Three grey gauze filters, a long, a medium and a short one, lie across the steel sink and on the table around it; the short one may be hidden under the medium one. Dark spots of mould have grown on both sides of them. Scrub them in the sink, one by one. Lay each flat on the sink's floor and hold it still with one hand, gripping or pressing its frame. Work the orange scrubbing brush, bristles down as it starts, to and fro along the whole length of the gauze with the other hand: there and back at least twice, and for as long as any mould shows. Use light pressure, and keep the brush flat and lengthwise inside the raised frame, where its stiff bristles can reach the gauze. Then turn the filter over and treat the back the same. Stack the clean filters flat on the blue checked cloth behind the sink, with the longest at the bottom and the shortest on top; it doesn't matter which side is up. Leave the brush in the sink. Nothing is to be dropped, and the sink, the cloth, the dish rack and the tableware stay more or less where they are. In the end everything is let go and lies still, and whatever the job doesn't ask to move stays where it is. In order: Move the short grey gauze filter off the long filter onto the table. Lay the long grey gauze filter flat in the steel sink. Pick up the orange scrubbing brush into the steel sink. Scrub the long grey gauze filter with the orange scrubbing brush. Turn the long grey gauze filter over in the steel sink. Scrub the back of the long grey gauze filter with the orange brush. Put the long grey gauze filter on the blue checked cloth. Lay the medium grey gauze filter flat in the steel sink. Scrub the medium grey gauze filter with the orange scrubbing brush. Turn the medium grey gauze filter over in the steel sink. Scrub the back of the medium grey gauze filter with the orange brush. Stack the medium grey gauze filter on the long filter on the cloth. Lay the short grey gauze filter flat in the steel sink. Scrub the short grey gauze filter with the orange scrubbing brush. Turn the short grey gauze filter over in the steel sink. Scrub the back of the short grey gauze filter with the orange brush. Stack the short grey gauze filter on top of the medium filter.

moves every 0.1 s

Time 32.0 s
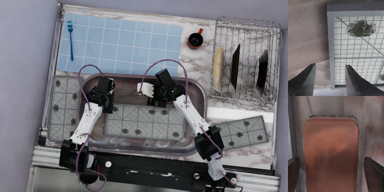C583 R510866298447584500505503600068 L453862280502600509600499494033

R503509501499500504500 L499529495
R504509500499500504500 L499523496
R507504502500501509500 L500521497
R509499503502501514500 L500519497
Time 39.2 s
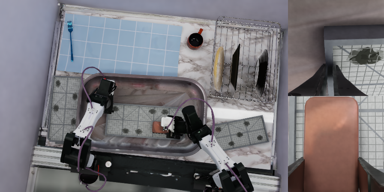C583 R522862260420560501504504600050 L454872280503599510600497495007

R496499504502500502490 L496510492497500502493
R497500502 L496510493497500502493
L495510492497500502493
L495510493497500502493
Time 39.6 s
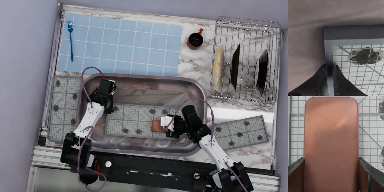C583 R521862262419558502504502600050 L454872280503599510600497495007

R500500498 L496510492497500502493
R500500498 L496510492497500502493
R500500498 L496510492497500502493
R500500498 L496510492497500502493
R500500498 L496510492497500502493
R500499498 L496510492497500502493
R500500498 L495510493497500502493
L495510493497500502493
L496510492497500502493
L496510492497500502493
L496510492497500502493
L496510492497500502493
L496510492497500502493
L496510492497500502493
R494499497 L495510492497500502493
R487500495 L495510492497500502493
R477501495 L496510492497500502493
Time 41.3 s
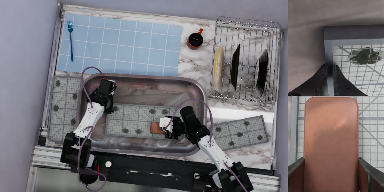C583 R519862259419558499502505600050 L454872280503599510600497495007

R470502500 L496510492497500502493
R464503506503503500490 L496510492497500502493
R461504511504505500490 L495510492497500502493
R455505511503505499490 L496510492497500502493
